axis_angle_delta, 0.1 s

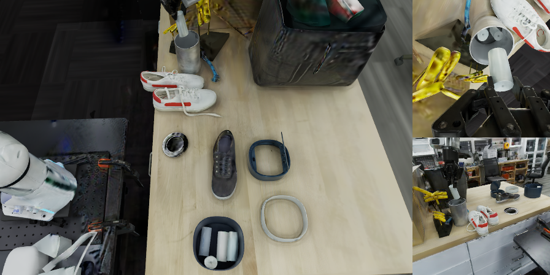R 433 509 254, -14 18 -97, -81 -59 0, 33. Camera 481 -261 845, 2 46 -89, 100 -6 -1

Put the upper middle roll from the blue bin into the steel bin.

position: 0.7 0.6 -0.4; rotation: 0.77 0.09 0.63 1.0; gripper: 0.0
